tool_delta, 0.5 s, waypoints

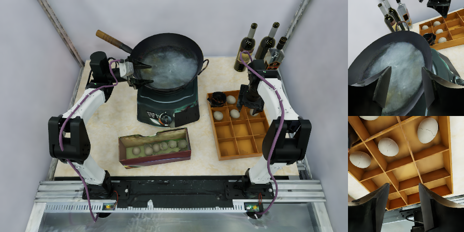R 295 828 476, 11 97 22, 96 -4 -28, 52. L -128 681 574, 98 3 17, 15 40 -91, 57. Camera 959, -3 88 48, 100 4 0

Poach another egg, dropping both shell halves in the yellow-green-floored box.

R538543541498495526499 L494465531493508506501
